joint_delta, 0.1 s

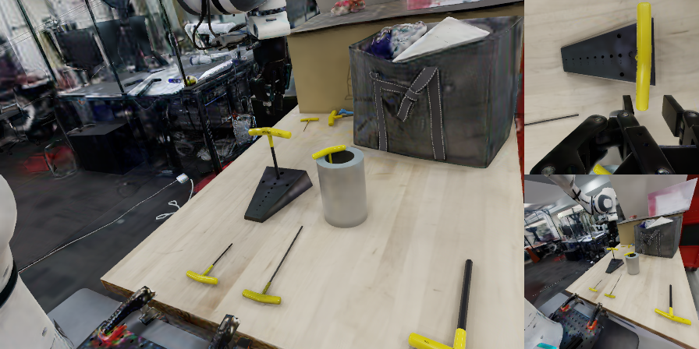R joints 10 25 -14 -99 15 123 85, 662 1 248, 1 12 -99, 99 -14 -1, 34. Camera -35 -409 505, 72 51 -47, 47 -86 -20

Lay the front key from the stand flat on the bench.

R495504506504503500494499
